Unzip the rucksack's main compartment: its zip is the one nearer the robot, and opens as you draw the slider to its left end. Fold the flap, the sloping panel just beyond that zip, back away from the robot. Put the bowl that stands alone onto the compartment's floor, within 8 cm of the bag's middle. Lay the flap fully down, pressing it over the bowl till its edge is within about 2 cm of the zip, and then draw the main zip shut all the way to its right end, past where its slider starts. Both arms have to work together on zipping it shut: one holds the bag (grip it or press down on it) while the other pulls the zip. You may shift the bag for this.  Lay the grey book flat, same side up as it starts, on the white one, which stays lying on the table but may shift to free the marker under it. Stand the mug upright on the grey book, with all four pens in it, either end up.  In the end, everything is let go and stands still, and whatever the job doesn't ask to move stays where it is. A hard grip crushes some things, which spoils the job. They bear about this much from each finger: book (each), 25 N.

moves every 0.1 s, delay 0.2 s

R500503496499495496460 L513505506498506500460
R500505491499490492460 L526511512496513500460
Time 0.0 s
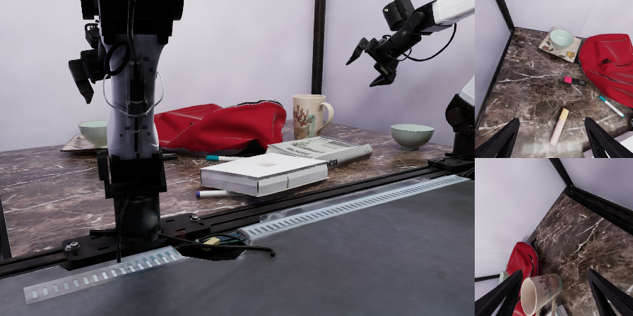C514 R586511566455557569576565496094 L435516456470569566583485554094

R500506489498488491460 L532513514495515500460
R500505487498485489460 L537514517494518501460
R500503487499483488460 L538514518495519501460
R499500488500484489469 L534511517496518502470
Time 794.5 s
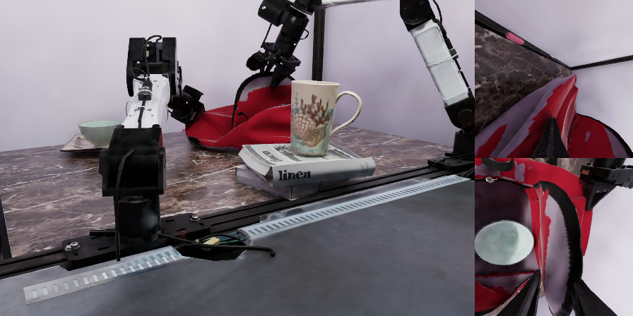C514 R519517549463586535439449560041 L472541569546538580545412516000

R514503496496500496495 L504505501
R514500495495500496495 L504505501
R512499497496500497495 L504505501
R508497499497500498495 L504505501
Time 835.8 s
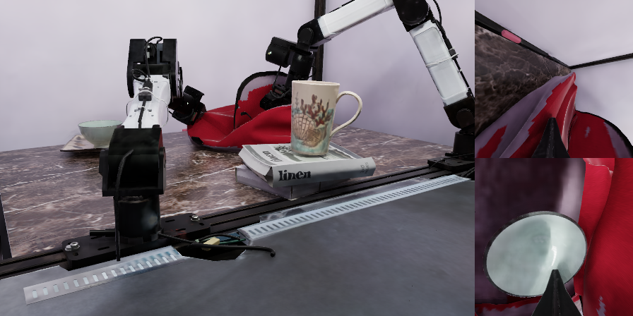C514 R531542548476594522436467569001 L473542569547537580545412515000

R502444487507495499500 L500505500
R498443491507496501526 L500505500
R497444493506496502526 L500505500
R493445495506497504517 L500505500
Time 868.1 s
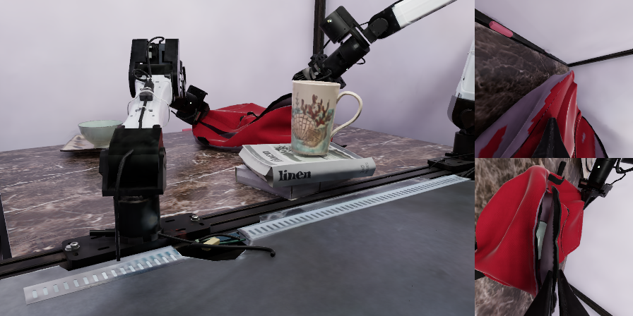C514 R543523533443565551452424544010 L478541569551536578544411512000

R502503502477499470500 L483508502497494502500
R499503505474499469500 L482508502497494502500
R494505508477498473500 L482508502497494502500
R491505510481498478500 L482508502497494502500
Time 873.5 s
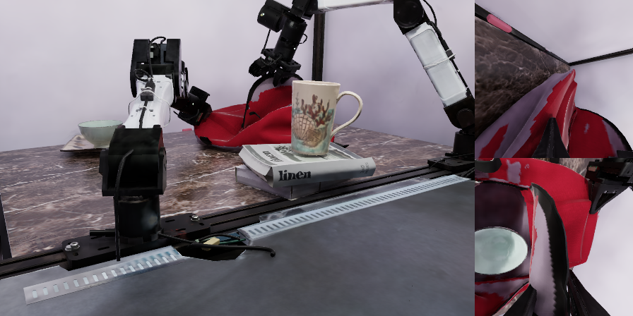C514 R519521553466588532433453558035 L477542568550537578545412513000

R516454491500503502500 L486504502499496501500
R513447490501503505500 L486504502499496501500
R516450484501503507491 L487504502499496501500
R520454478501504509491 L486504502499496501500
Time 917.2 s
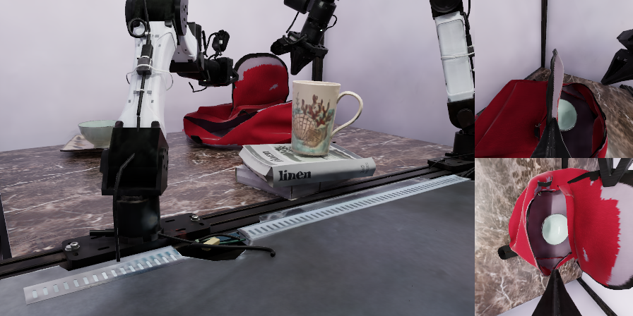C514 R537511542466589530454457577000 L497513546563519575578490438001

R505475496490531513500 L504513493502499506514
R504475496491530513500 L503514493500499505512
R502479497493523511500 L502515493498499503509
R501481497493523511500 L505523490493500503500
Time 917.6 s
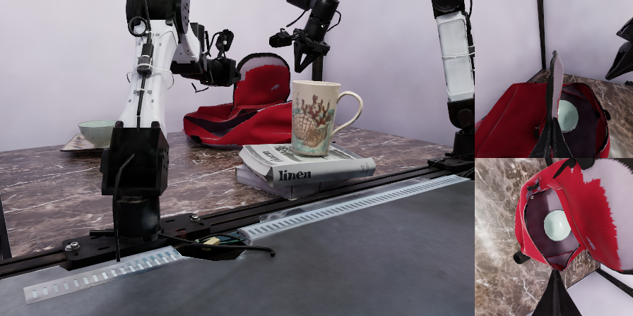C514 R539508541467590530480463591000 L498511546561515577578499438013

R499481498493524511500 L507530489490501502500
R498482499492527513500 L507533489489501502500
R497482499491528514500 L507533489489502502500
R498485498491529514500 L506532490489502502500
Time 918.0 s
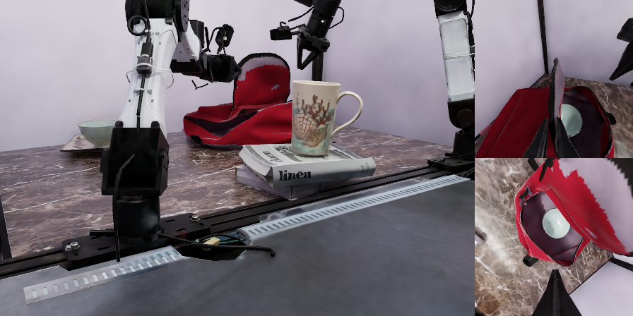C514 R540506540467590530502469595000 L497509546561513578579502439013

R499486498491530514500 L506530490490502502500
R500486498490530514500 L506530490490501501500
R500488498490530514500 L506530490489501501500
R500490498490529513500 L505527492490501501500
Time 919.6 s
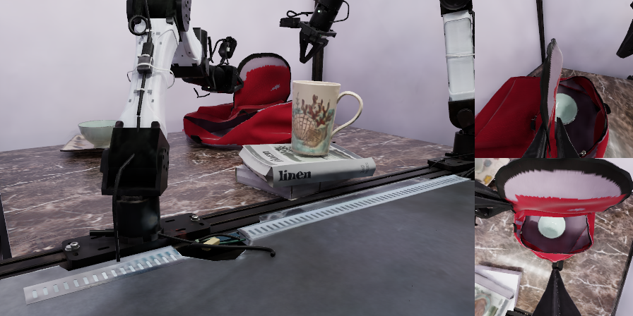C514 R540502539465588531565499576000 L499518543561523576579497438013

R499498501 L500497501
L500497501
L500497501
L500498501
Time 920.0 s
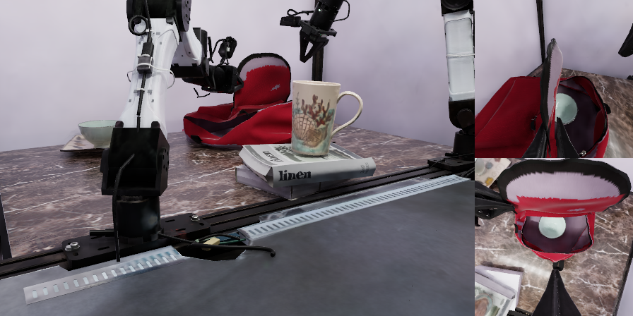C514 R540501539465588531565499576000 L499518543561523576579497438013

L500497501
L499498501501500499495
L498498502501500499495
L499498502501500500495
L499499502500500500495
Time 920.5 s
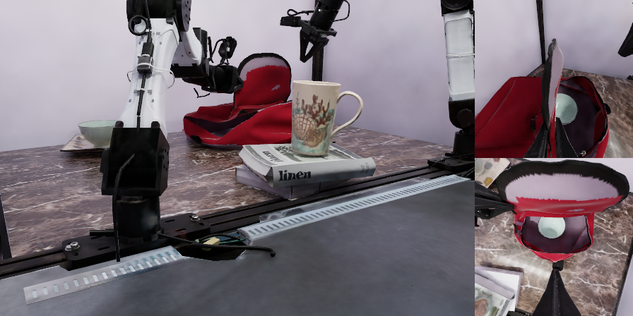C514 R540501539465588532565499576000 L499517543561522576579497438008

L499499501500500500495
hold
L500499501
L500500501501501499500
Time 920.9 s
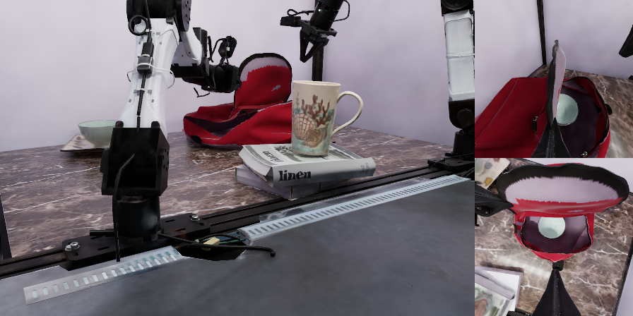C514 R540501539465588532565499576000 L498517543560522577579498439001

L500501501
L500502501501501499506
L500503501
L500505501
L500506501
L500507501
L499508501
L499510501
L500511501
L499513501
L499514501500501499500
L499516501
L500516501
L500516501
L499516501
L499516501
L499516501
L500515500
L500514499
L500511498
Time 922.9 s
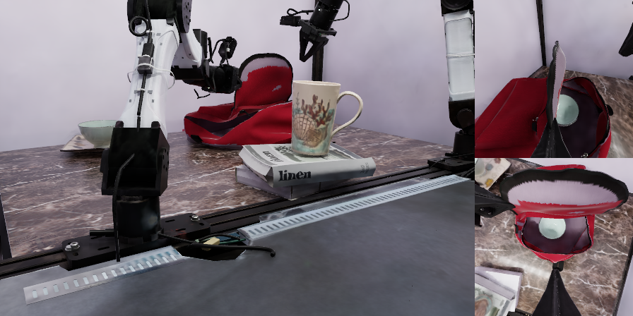C514 R540501539465588532565499576000 L499518544561520577579499438001

L500507498
L501505498
L501505498497501500500
L500505498497500500500
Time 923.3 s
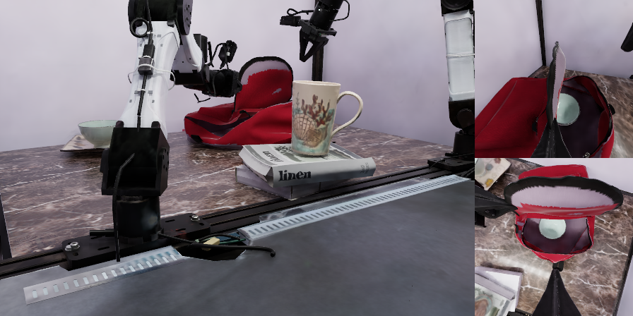C514 R540501539465588532565499576000 L499520544561520577578499438001

L500505498497500500500
L501505498497500500500
L501505498497500500500
L500505498
L500505499
L499505499
L500504499
L500505499
L500504499
L500505499
L500506500
L500506500
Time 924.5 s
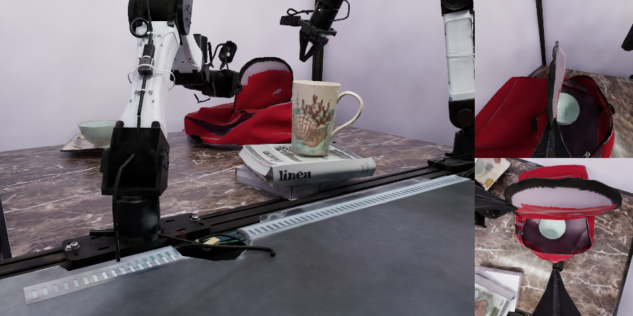C514 R540501539465588532565499576000 L499520544561521577579499438001

L500507500
L499508500
L500510499
L500509499
L500509499
L500509500
L500509500
L500509500
L500508500
L500508500
L500508500
L500508500
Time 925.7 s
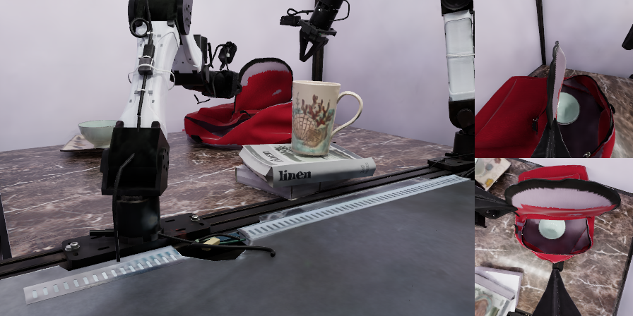C514 R540501539465588532565499576000 L499521544561520577579499438001

L500508500
L500507500
L499507500
L499507500
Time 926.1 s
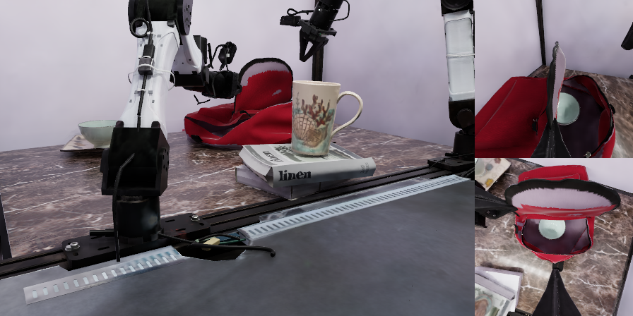C514 R540501539465588532565499576000 L499521544561520577578498438001

L499507500
L500507500
L499507500
L499507500
L499507500
L499507500
L499506500
L499506500
L499505500
L499505500
L499505500
L499505500
L499505500
L498505500
L498505500
L499505500
L499505500
L499505500498500501514
L499505500497500501513
L500501501498500501509
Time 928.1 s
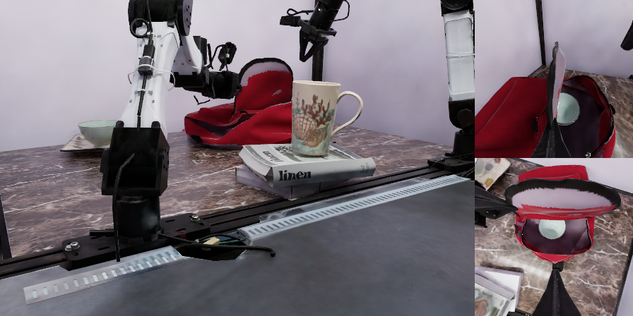C514 R540501539465588532565499576000 L499521544561520576578498438004

L500470505508500500500
L501446509515500499500
L500442510518500499500
L501439510523499506500
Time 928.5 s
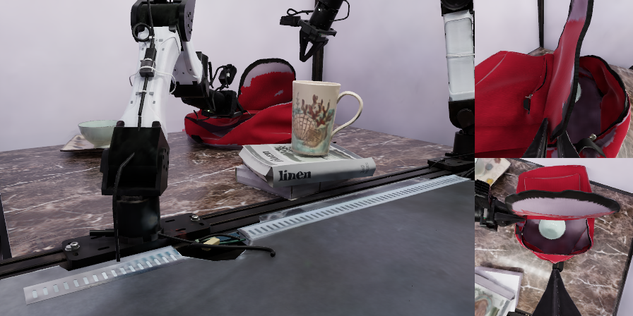C514 R540501539465588532565499576000 L498537541561534572578488439014

L501437511529498512500
L503435509531498515500
L508430507532499516500
L509423508531500511500
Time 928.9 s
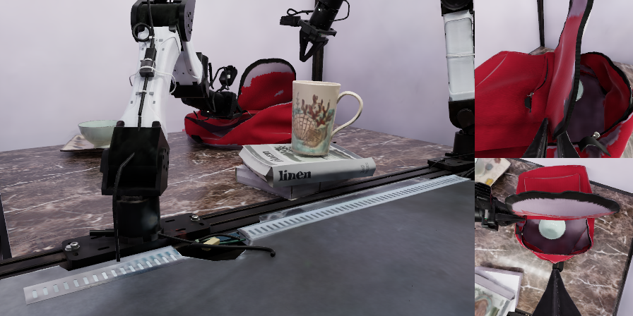C514 R540501539465588532565499576000 L497539541558536573579497439014

L507417510530500506500
L504414512528500502500
L502414513527499500500
L502414513526499500500
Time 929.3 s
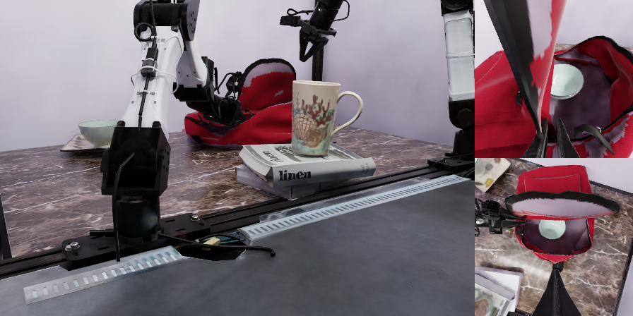C514 R540501539465588532565499576000 L499541540556539573578507438014

L503414513526499499500
L503417512525500499500
L504424510523500498500
L508434507523501501500
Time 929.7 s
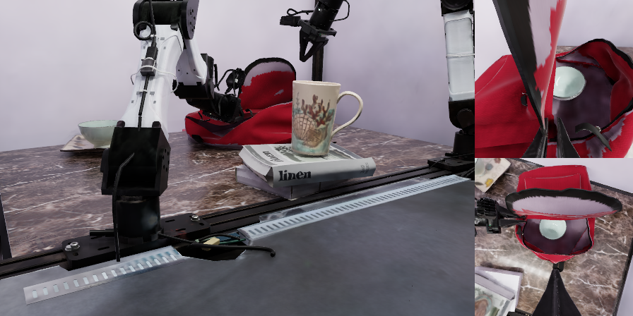C514 R540501539465588532565499576000 L498536541554536576578511439014

L510453503520501505500
L510480500515500509500
L508500498511499511500
L506511496509498512500
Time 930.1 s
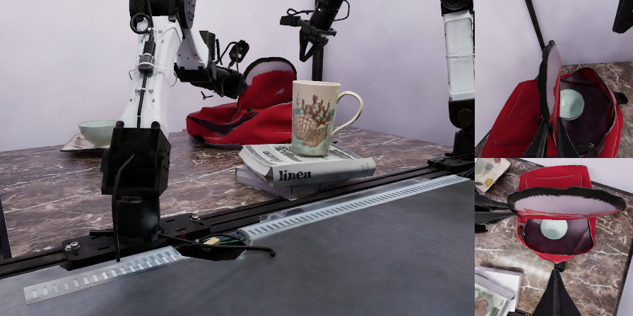C514 R540501539465588532565499576000 L502517542556520581576527441014

L505513493508498513500
L507512491507499511500
L510510490506501509500
L502507483502502504506
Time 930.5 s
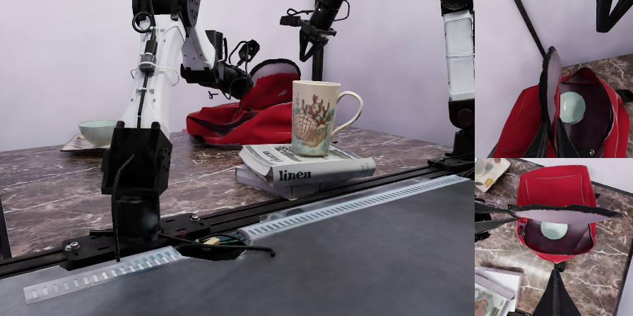C514 R540501539465588532565499576000 L506518540553519582572540444014

L494506476499502500506
L490506480497501498500
L486503483498500498500
L485505486498500498500
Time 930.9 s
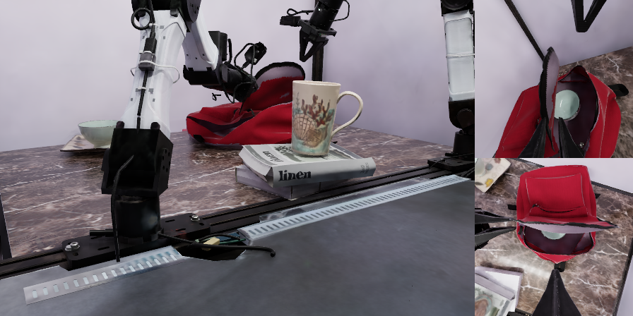C514 R540501539465588532565499576000 L507517534554519582570544443019

L482512484496500498500
L483513489496499498500
L484511491496499498500
L487510492497500499500
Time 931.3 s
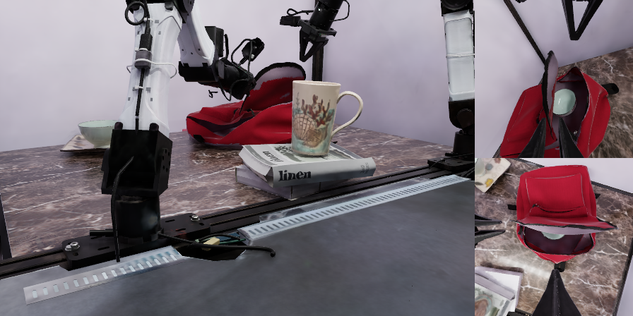C514 R540501539465588532565499576000 L504515529554518582570544444019

L487512491496500499500
L486512491496499499500
L486513492496499499500
L486513491496499499500
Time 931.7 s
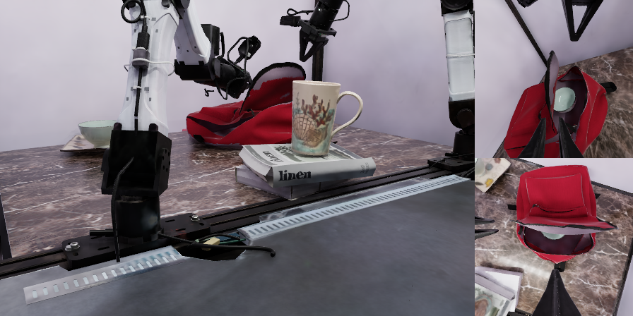C514 R540501539465588532565499576000 L503514527554518582570544444019

L487514493496499499500
L488514495496500499500
L490514497496500498500
L492515498496500499500
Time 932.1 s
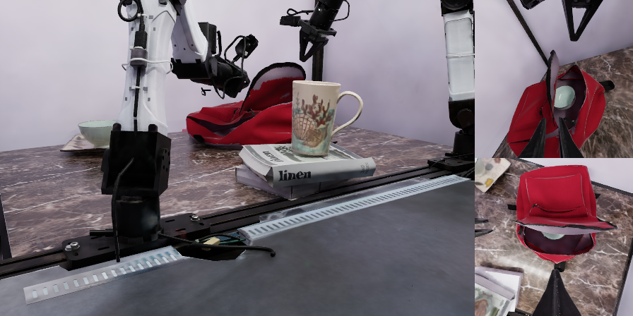C514 R540501539465588532565499576000 L501514525553519582571544444019

L492516498496500499500
L493516498496500499500
L493516498496500499500
L493514499497500499500
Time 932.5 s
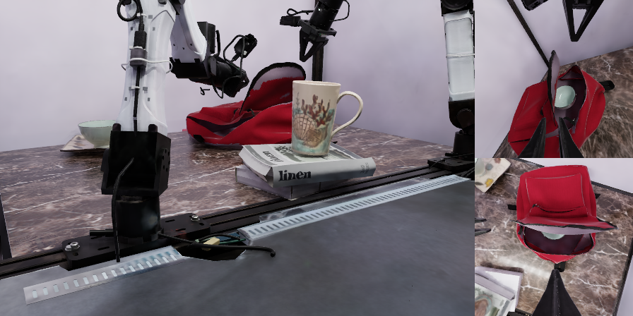C514 R540501539465588532565499576000 L501514525554519582570544444019

L496510500
L499507501
L501506501
L501507501
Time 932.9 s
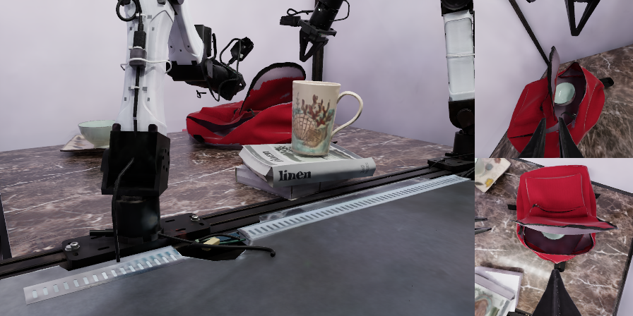C514 R540501539465588532565499576000 L499516525554520582571543444019

L501507501
L501508501
L501508501
L500507501
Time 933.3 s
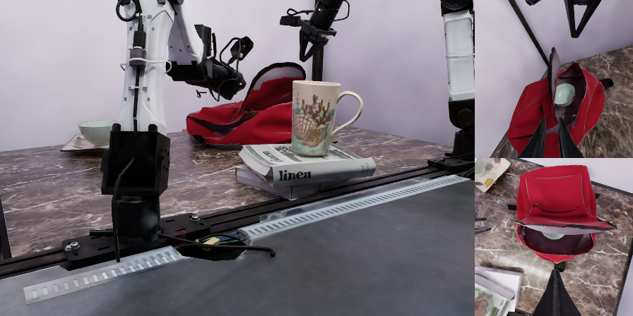C514 R540501539465588532565499576000 L499515525554519582571543444019

L500504500
hold
hold
hold
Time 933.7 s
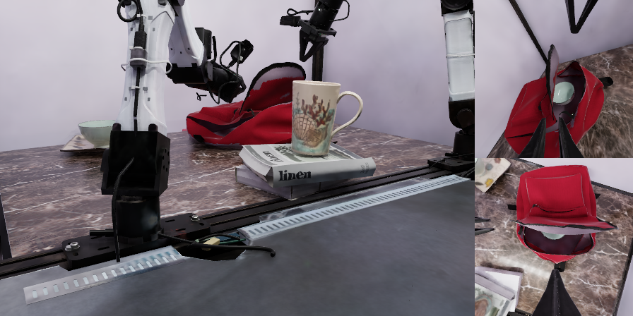C514 R540501539465588532565499576000 L499517525554520582571542443019

R498500498500502500514 L494502504495497493495
R495500497501505501510 L487505509490495487495
R493500495501507501508 L481506513486492481492
R491501494501509502500 L477503517484491478494
R491500496502514503510 L478496519484490477494
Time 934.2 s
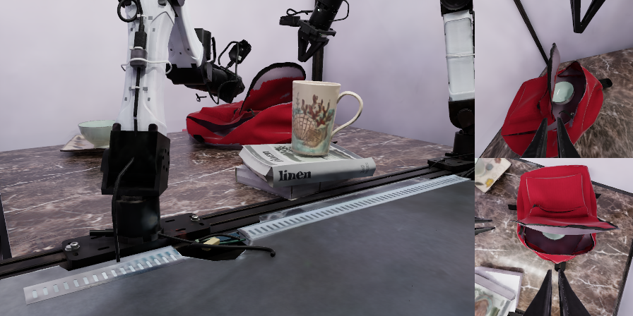C514 R539501538465588532566499575011 L497520526553522582576532443013

R492500498503519504510 L481492519484490476495
R488502495504524505507 L481493518483490476495
R484504491504528505500 L481497517482490476500
R482507486504528504500 L480501519481490476500
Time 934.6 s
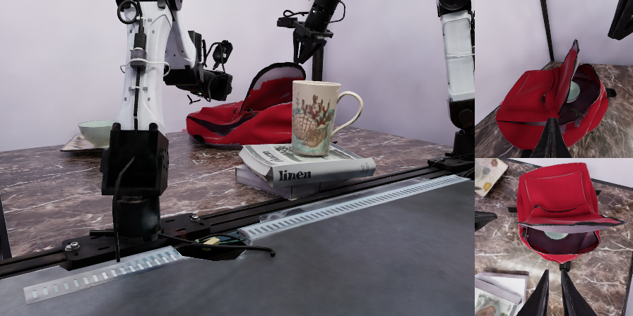C514 R536503535468587537574499568019 L490519531549522584586506449000

R483509484504527503500 L481502521481490476500
R487511483504525501500 L487505526481489476500
R489511482504524500500 L491507529481489476500
R484512484503520500500 L496511531481488476500
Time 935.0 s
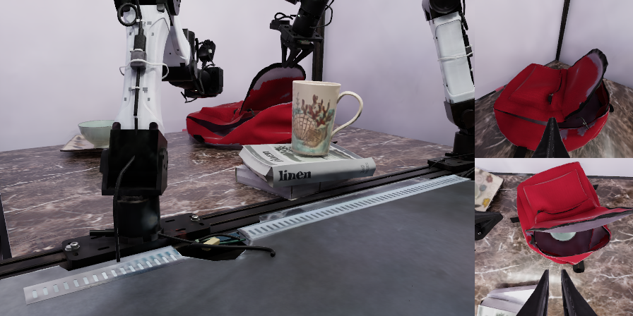C514 R527506528472585544585501552019 L485520537545526585589479459000

R480514486503517500500 L497514532481487476500
R478518493503513501500 L498515532481487477500
R477520499503509501500 L498515533481486477500
R482523505503507500500 L498512533481486477500
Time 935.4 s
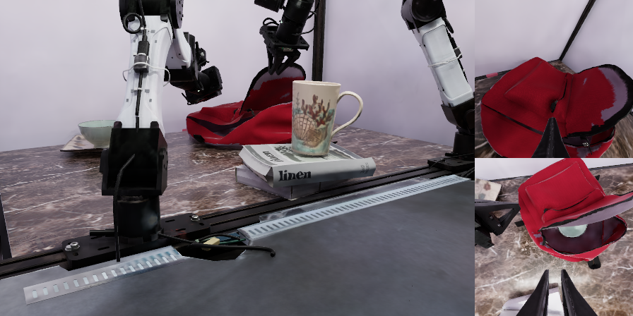C514 R517510521476584548591503541019 L484524547544530585584453473000

R482521510503506500500 L500510533481486477500
R484522512503506500500 L502504536481487477500
R485523514503507499500 L504499538481487477500
R492515514504506500500 L505499526485491483500
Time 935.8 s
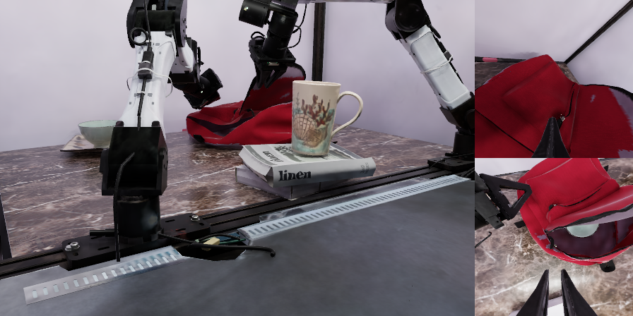C514 R509520521479585548592501538019 L483527560540533585571430494000

R493515516504507500500 L507503517485491482500
R494515516504507499500 L508509510485491482500
R495513516504507499500 L508506509489493485500
R499510514503506499500 L508511507490492483500
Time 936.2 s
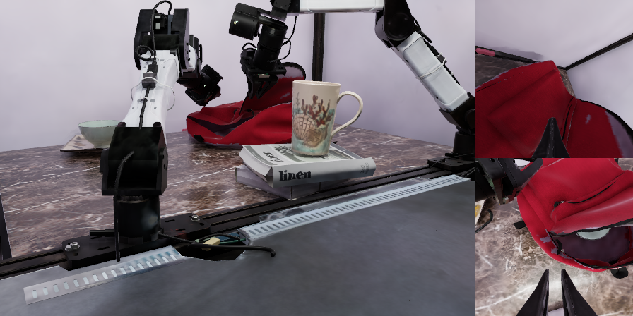C514 R506524522480585549593501537019 L483527566539536585559419507000

R506504513503506499500 L507514504490492483500
R507497513503505500500 L506509504492493485500
R507496513503505500500 L506507503494494488500
R507496512503505500500 L506501503497495491500
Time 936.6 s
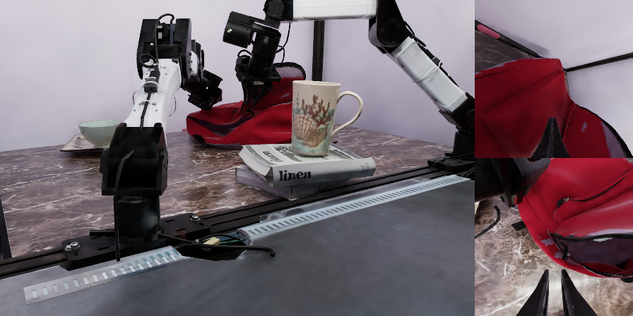C514 R504528523481585549593500536019 L484534568540539583542412521000

R507496511503504500500 L506497502498496493500
R506497507502503500500 L506499502500497496500
R504498503 L506503502
R502497500 L506506501500499500500
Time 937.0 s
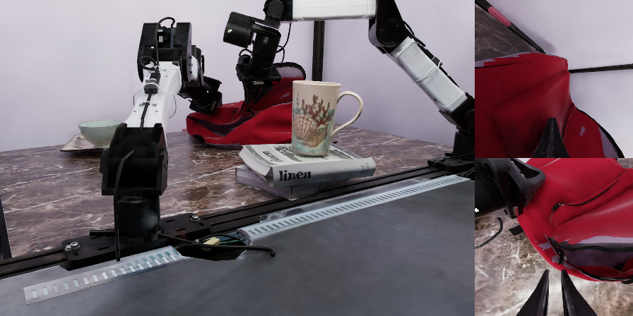C514 R505528526483584552595499532019 L484535568540539583534410526000

R501495499 L506507501
R501495498 L506505501
R501495498 L506504501
R500495499 L506502501
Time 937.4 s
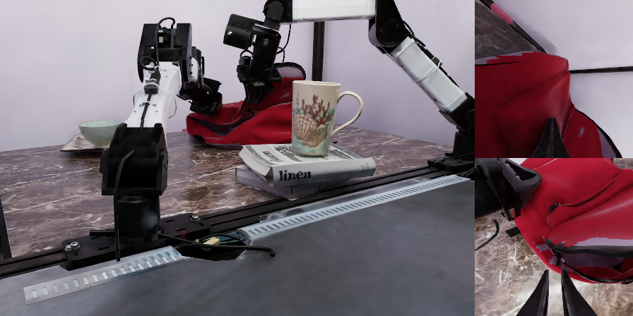C514 R505528526484584552595498532019 L484536568539539583533410527000

R500495499 L506501501
R500497499 L506501501
L505501501
L503501501
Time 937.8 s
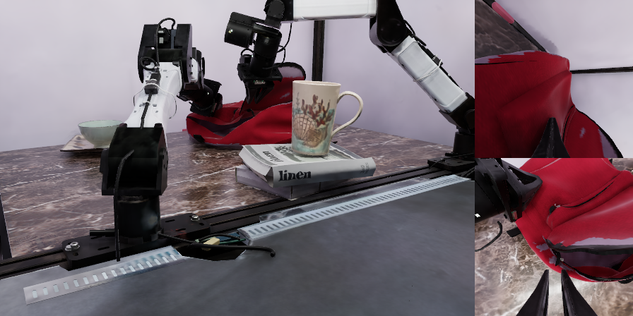C514 R506527526483584552595499532019 L485536568539539583533410527000

hold
L498499501
L498498501
L498497500
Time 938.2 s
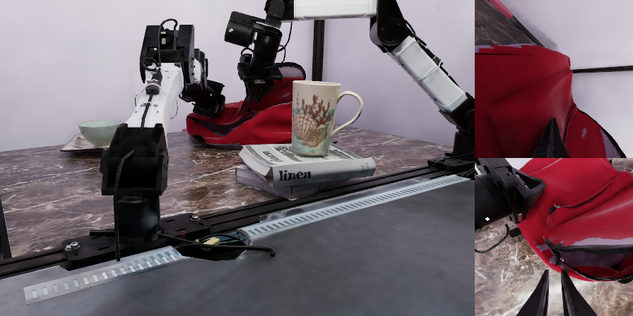C514 R506527526483584552595499532019 L486537568539540583534410527000

L498497500
L499498500
L499498500
L499498500
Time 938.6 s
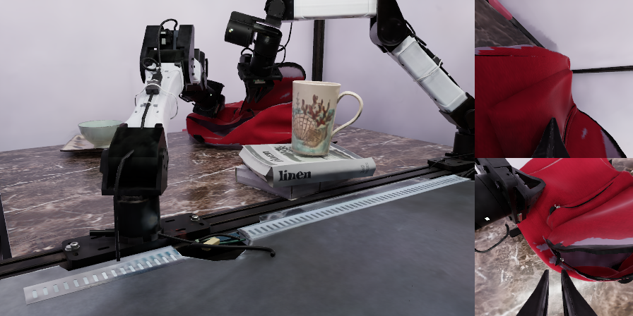C514 R506527526483584552595499532019 L486537568539539583534410527000

L499498500
L499498500
R500507505500505501500 L499499501
R499512509500510502500 L499500501502500500500
R499512509500509502500
R497516511501508501500 L499504501
R497522512501505499500 L499508500
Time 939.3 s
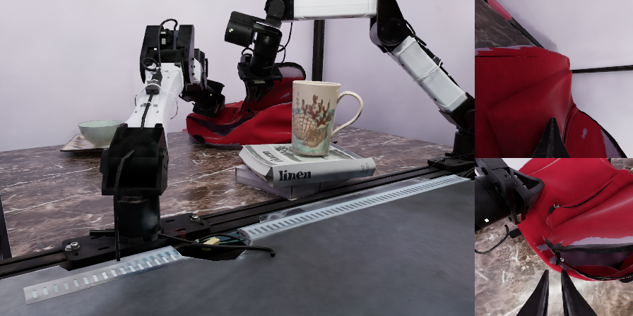C514 R505526527483584552596503528019 L486537568539538584535410525000

R496524511501504498500 L499509499499500500500
R496526511501503497500 L499512499
R496528510501502496500 L500514499
R496527509501501496500 L500515498
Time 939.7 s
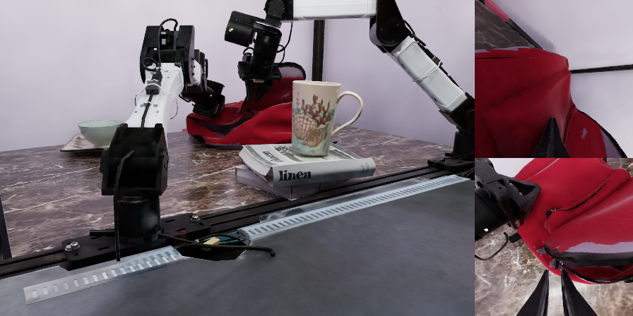C514 R506527529484583553597503525019 L486537568539537584535409524000

R496526509501501497500 L500515498
R497525508501501497500 L499514498
R498527508501501496500 L499512499497500500500
R499526507501500496500 L499512499497500500500
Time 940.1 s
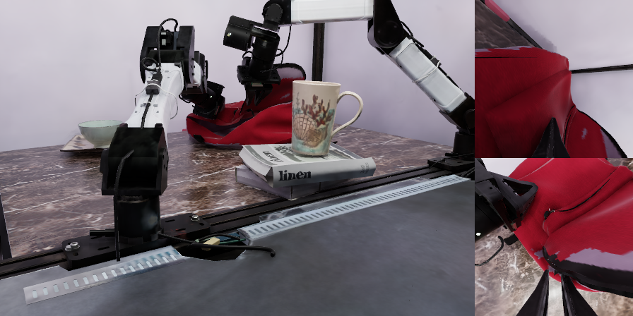C514 R505529530484584553597503524019 L486537568539537585535409524000

R499524506501500496500 L500513498497500500500
R499524505501500496500 L500512498497500500500
R498520504501500496500 L499512498497500500500
R498519504501500496500 L499511498497500500500
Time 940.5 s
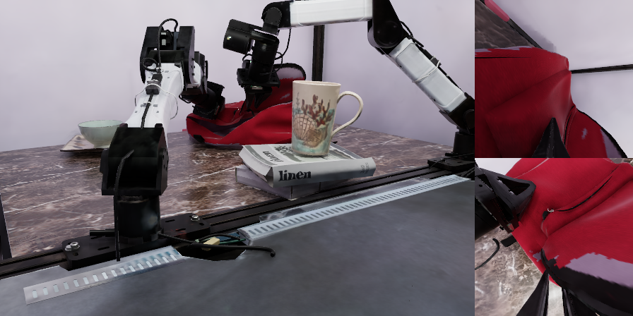C514 R505531531485584553597503524019 L486537568539537585535409523000

R499519504501500496500 L500511498497500500500
R499517504501500496500 L500511498496500500500
R499511503 L500510498496500500500
R500504502 L500510498496500500500
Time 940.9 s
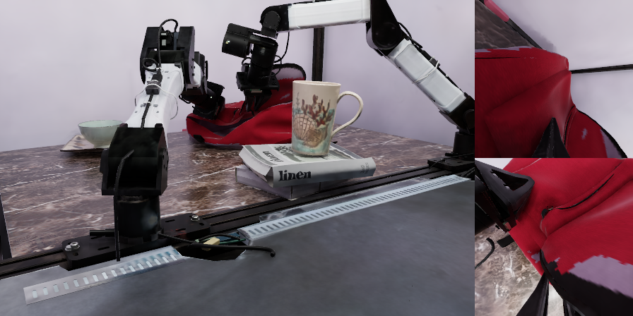C514 R505535531487584553597500523019 L486538569539536585535409523000

L500510498496500500500
R499496501 L500510498497500500500
R499496500 L500510498496500500500
R499496500 L500509497496500500500
